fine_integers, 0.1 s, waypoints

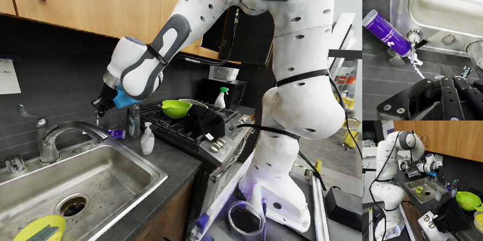R 624 267 336, 50 14 -85, -27 96 1, 0. Camera 8 525 585, 55 -75 -38, -77 -63 12
62412,26710,33599,-3450,25749,1082,30

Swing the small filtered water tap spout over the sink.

61215,25677,36620,-3465,25698,1081,8
